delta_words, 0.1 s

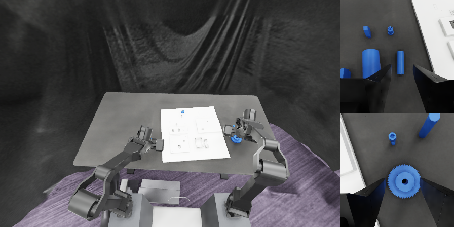R 384 797 460, 12 91 39, 96 0 -29, 50. L -136 782 414, 6 79 60, 99 0 -10, 32. Camera 844, -2 78 62, 100 2 0

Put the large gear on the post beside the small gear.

R right 2 down 2 near 8 cw 1 close 1 L open 1
